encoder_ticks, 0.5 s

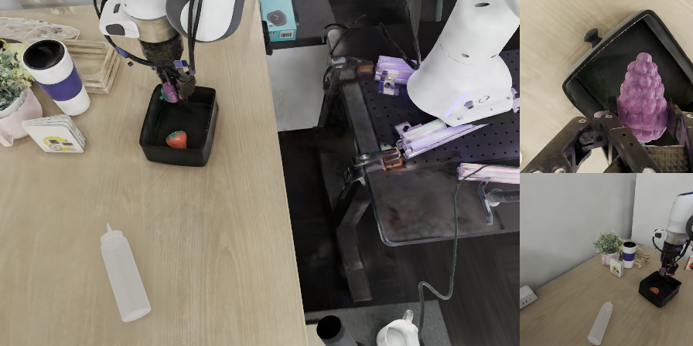R joints -8 23 5 -122 -2 146 -38, 574 -26 118, 0 0 -100, -58 82 0, 46. Camera 468 526 757, -6 -47 -88, -99 12 0
1955,2310,2110,655,2025,3708,1610,46

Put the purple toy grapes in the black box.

1964,2390,2100,658,2013,3785,1620,6
